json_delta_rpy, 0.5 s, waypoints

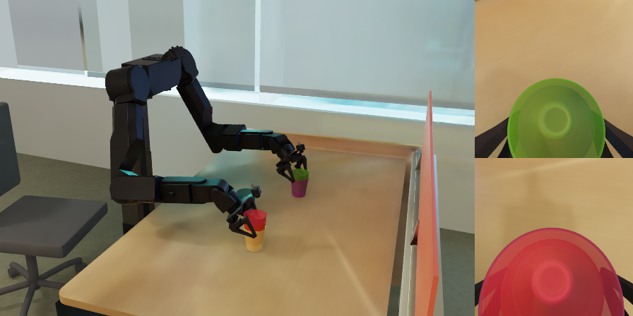R 510 -314 78, 70 11 -71, 15 -99 0, 96. L 547 148 78, 62 -34 -71, -49 -87 -1, 73. Camera 933 -1674 836, -32 88 -34, 94 34 0

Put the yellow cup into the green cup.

{"right": {"position": {"x": 0.1, "y": 0.3, "z": 0.1}, "grip": 0.97}, "left": {"position": {"x": -13.4, "y": -9.5, "z": 35.2}, "rotation": {"roll": 0.2, "pitch": 0.1, "yaw": 0.0}, "grip": 0.65}}
